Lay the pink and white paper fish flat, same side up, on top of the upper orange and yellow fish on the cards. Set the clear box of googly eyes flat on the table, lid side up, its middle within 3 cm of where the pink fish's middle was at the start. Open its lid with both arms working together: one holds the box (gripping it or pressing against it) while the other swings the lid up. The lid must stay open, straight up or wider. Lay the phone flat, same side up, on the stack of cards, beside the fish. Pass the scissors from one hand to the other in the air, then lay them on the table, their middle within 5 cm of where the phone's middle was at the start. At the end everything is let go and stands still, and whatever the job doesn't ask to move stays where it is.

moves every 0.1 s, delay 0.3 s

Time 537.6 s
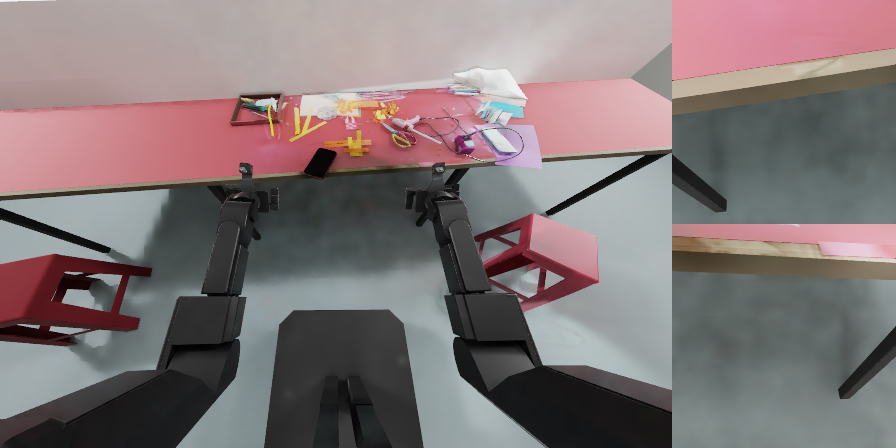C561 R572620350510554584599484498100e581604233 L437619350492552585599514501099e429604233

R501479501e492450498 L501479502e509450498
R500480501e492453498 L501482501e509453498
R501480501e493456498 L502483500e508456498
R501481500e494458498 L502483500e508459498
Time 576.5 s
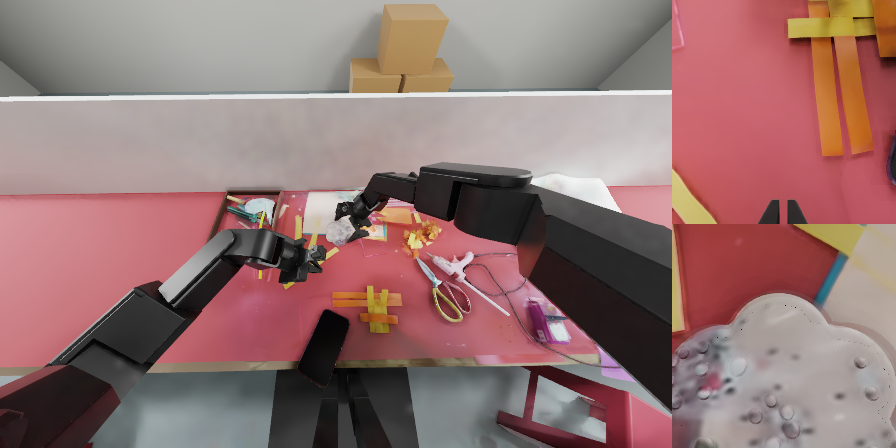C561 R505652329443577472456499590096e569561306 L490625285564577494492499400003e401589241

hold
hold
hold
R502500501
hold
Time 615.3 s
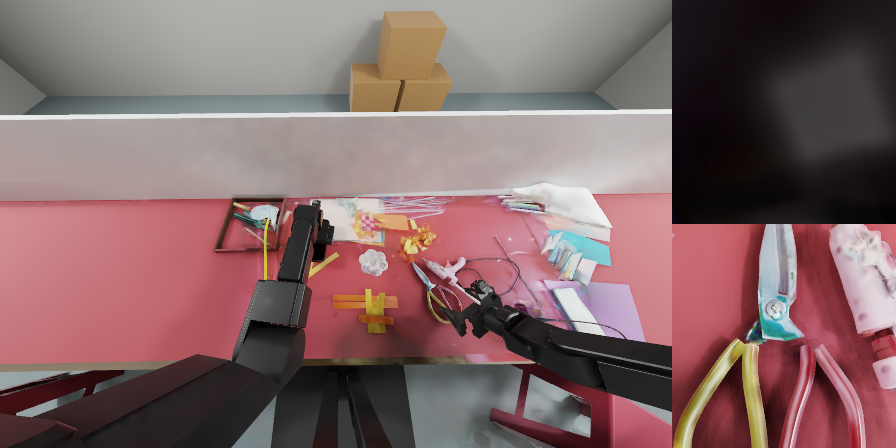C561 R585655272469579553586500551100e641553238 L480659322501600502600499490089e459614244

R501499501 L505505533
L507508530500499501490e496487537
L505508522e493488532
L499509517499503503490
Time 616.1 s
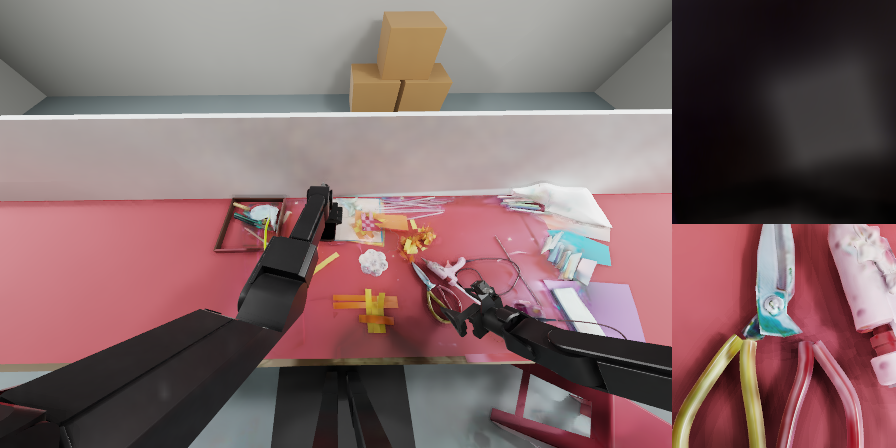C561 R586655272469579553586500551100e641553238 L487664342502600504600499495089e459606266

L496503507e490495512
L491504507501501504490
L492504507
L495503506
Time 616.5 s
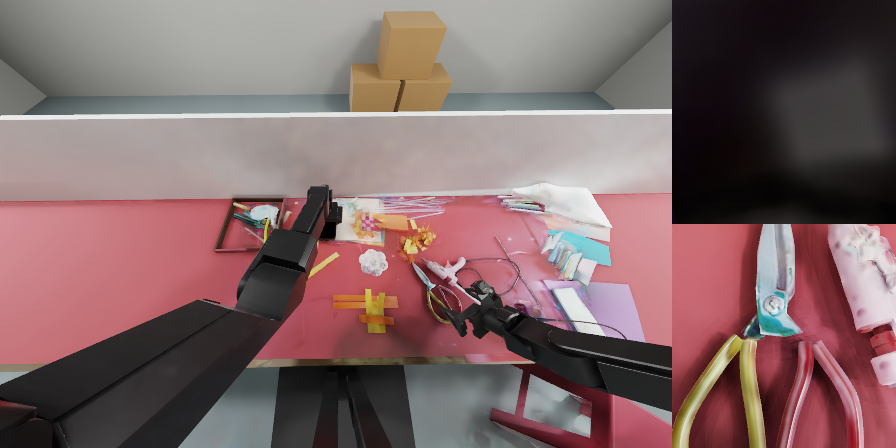C561 R586655272469579553586500551100e641553238 L487668344503600502600497495089e459603271

L496502505
L497502502e493497507
L497501501e492499505
L494501500499502503490
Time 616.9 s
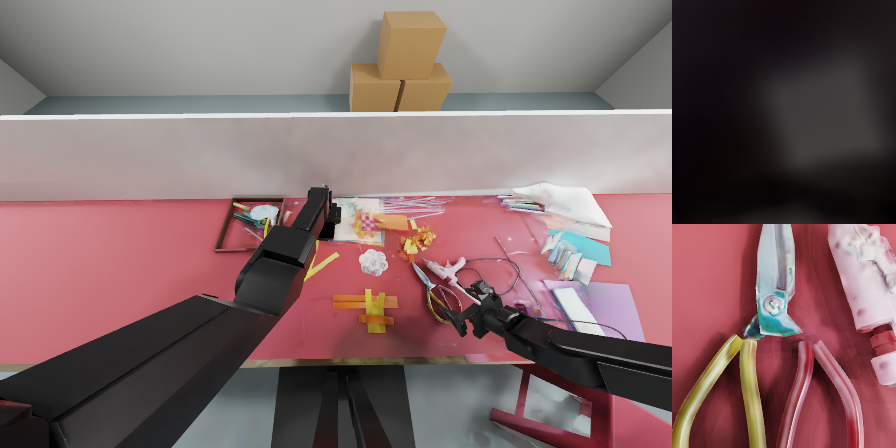C561 R586655272469579553586500551100e641553238 L486670346501600503600499495089e458602273

L492501500
L492501500
L492501500
L493500500
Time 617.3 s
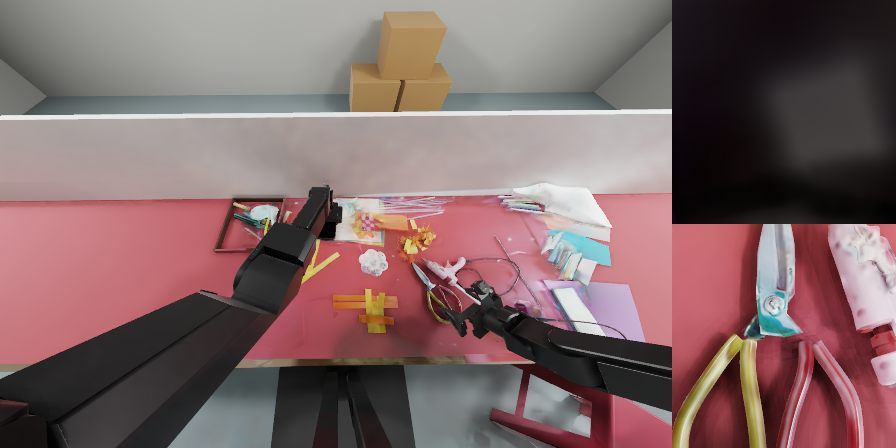C561 R586655272469579553586500551100e641553238 L487670346502600503600498495089e457601275

L493500500
L495500500
L498500500
hold
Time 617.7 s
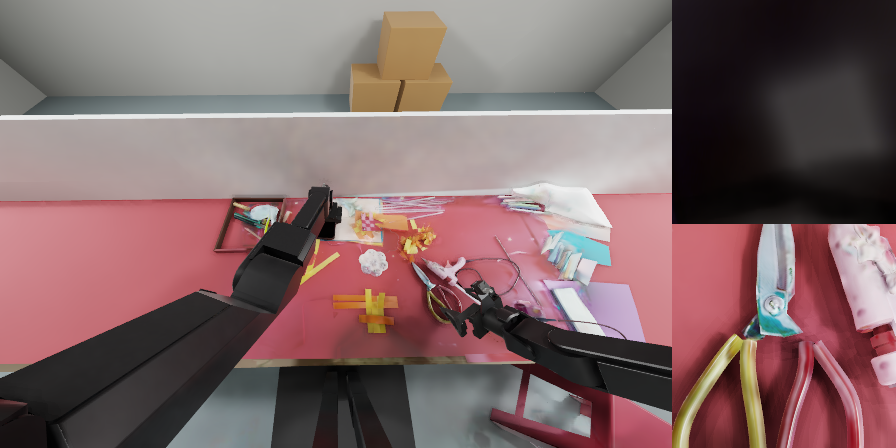C561 R586655272469579553586500551100e641553238 L486670346501600503600499494089e457601275

hold
hold
L500500499500500500514
L500500499500500500511
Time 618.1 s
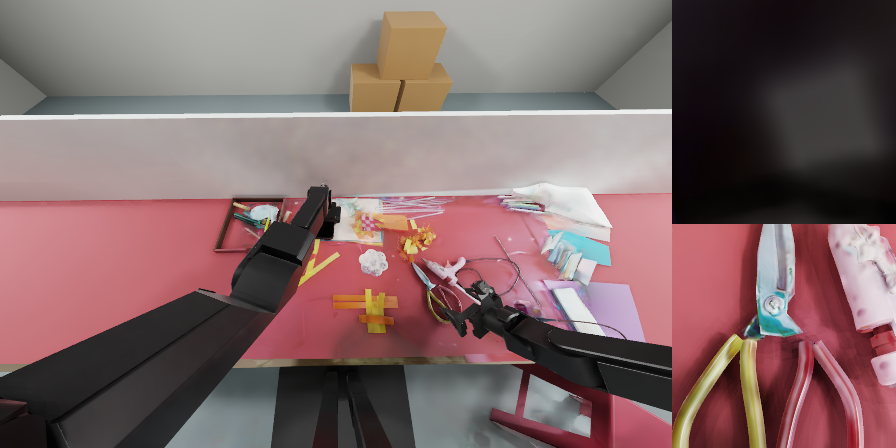C561 R586655272469579553586500551100e641553238 L485670346501600503600500495089e456601275

L500500499500500500510
L502498500
L503497500
L503497501
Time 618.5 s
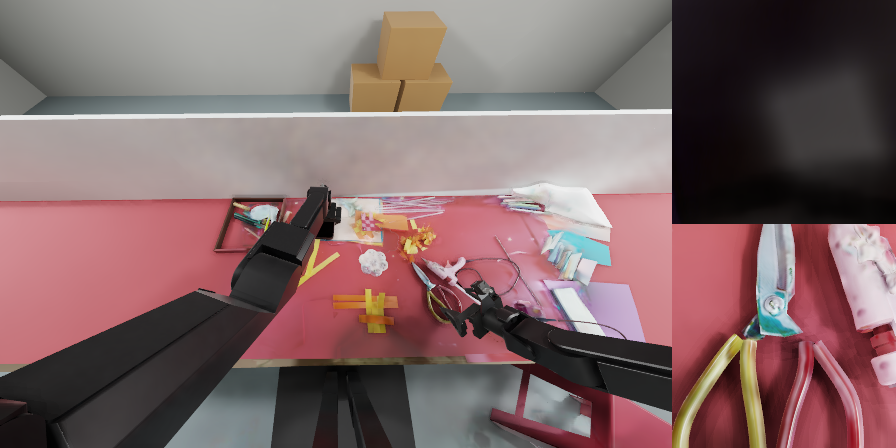C561 R586655272469579553586500551100e641553238 L485670346500600503600500495097e456601275

L503497501
L503496501
L502495501
L502487500
L502478500
R500500500500501500486 L502473497504505497496
R500501500500501500486 L498474489505508496500e475510481
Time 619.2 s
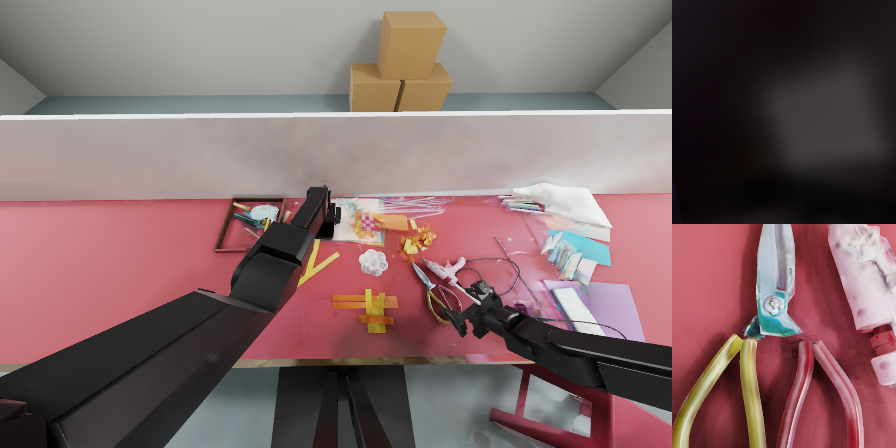C561 R586655272469579553586500551100e641553238 L485670346500600501600500495098e455601275

R499504500500501500478 L494480480507512495494e466512474
R498507500500501500487 L493483478509516496500
R498509499500501500478 L498483475508516493494
R498509498500502500486 L501483474508517492495
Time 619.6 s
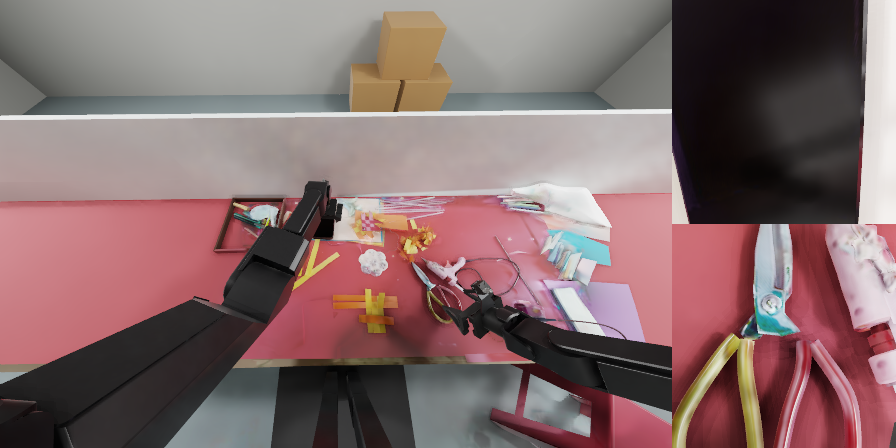C561 R586655272470579553586499551082e641553238 L486661343504600504599496486094e451604270

R499510497500502500478 L498482475508517493493
R497510496499501501487 L496483474508517494500
R498512495499501500493 L497483474508517493494e463497479
R499512496 L498483473508517493500e462494482
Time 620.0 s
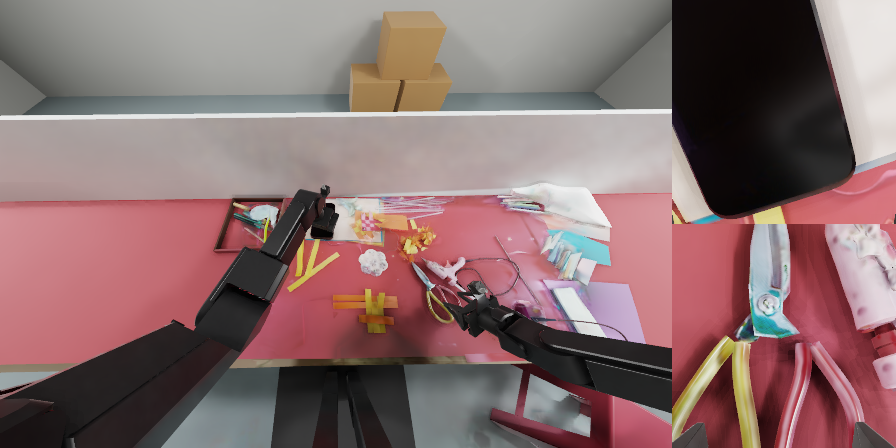C561 R585658273470578555587498549053e640556238 L485656334515598512592491463087e439608259

R499515495 L495484473508518495494
R500516495 L498484472507517493500
R500516495 L500485471507517493494
R500515496 L498485471507517494500
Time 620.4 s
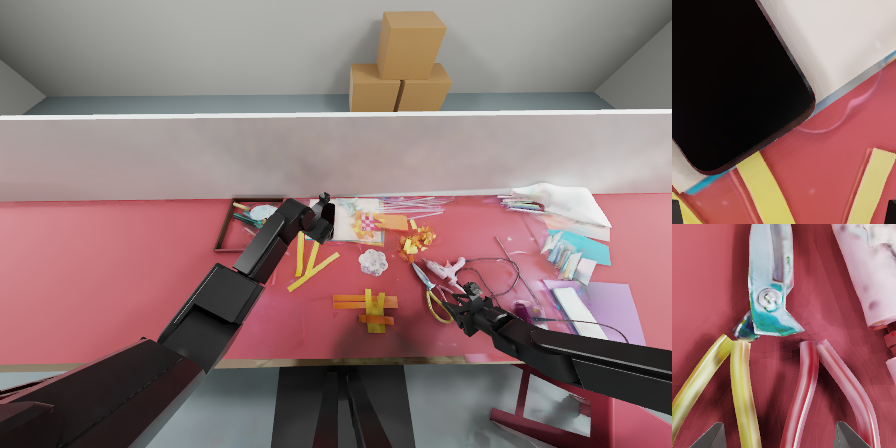C561 R585662273471578555587498549042e638560238 L484650324527595517579488440080e426607251

R500512496 L497485471507517494494e467485489
R500509497 L497485471506517493500e468484490
R500504497 L496485470506518494494
R499502497 L498485471506517494500
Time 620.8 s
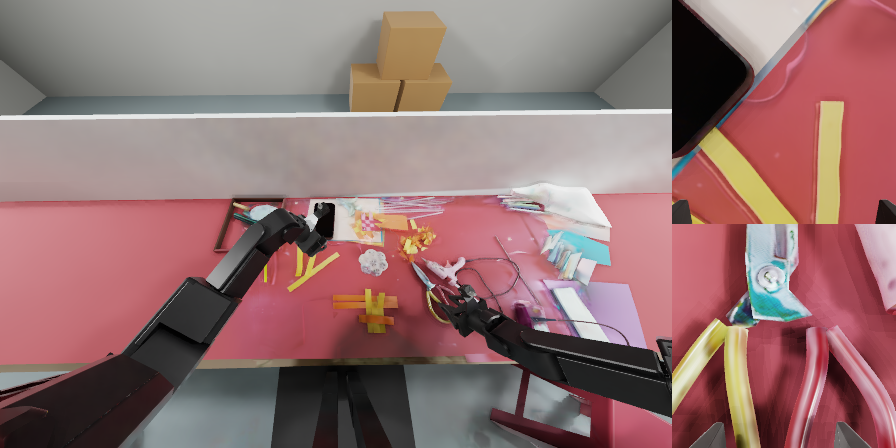C561 R585668273471578555587498549042e636564239 L484645314540590518561488422072e415604245

R498500497 L499486471506517494493
R498500497 L499487474505515494495
R499500497 L498491480503511496500
R499500497 L499492483503509497500
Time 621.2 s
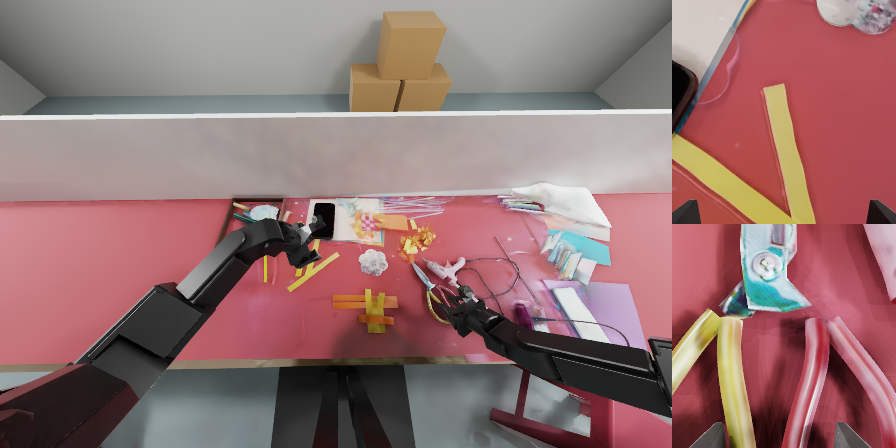C561 R585669273471579555587498549042e636565239 L483640304552584515539492408065e404598242

R498500498 L501492485503508497500
R499500498 L499494486502507498500
R499500498 L499495488501505498500
L499495489501505498500
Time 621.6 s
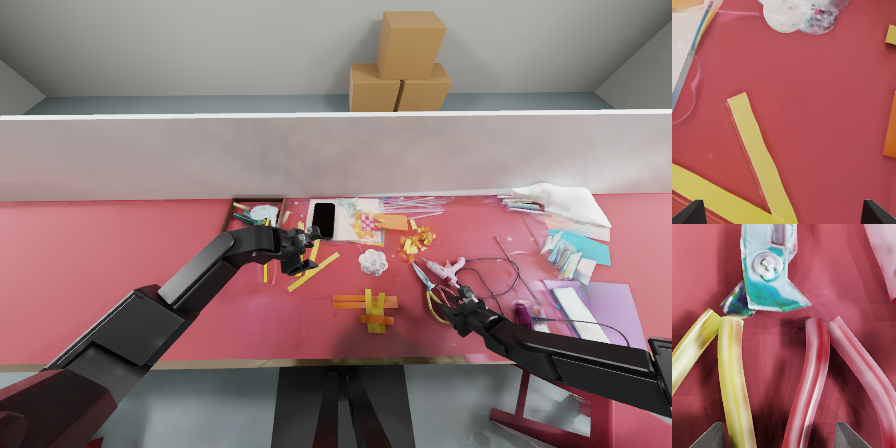C561 R585669272471579555587498549042e636565239 L483636298559580512524496403061e399595240

L500497491501504499500
L499497492501503499500
L500496490501504498500
L499496489501504499500
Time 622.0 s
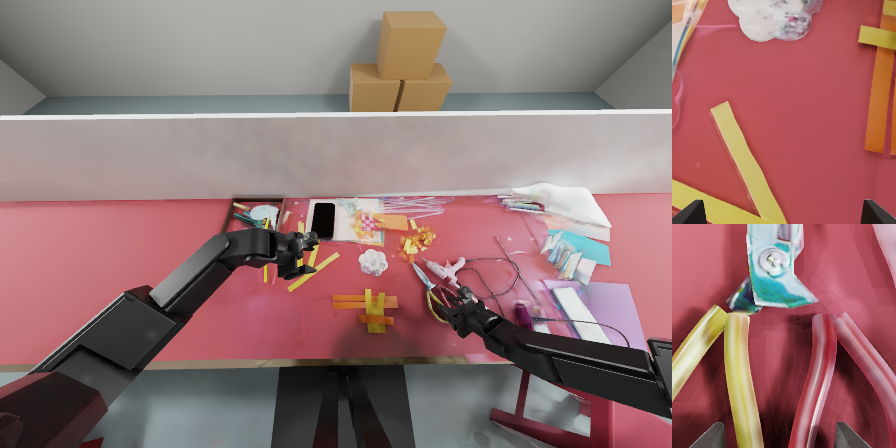C561 R585670272471579555587498549042e636565238 L483635295562578509517498402061e397593239

L499497493
L500498495
L500499496
L500499496
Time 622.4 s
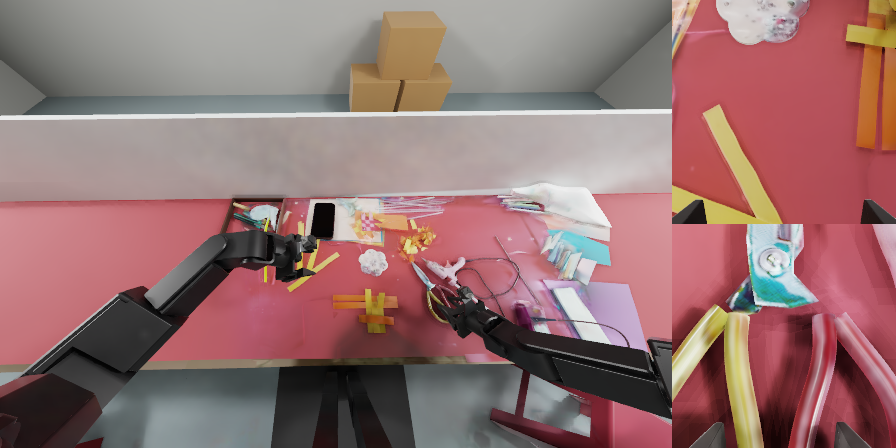C561 R585670272471579555587498549042e636565238 L482634293563577508513499401061e395592239

L500499496
L500499496
L500499497
L500499498
hold
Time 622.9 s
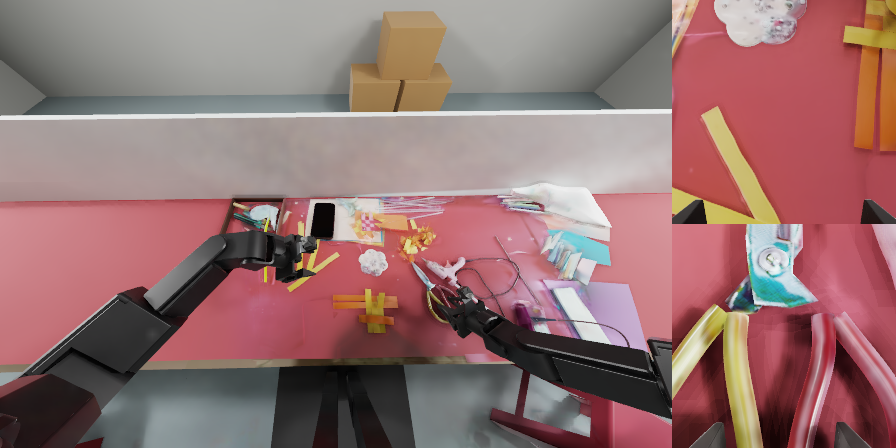C561 R585670272471579555587498549042e636565238 L483634292563577508513499401061e395592239

hold
R500499500500500500466
R500499500500500500466
R500499500500500500479
R500499500500500500479
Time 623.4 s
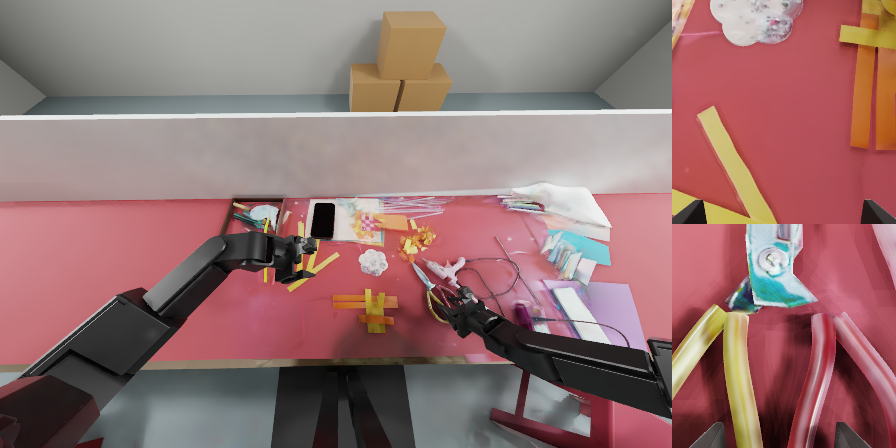C561 R585670272471579555587498549036e636565238 L483634292564577507512499401061e395592238

R500499500500500500479
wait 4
R500493500
R500487500
R499473500
R499461501
R492460500500494500490
R479465498500489500490
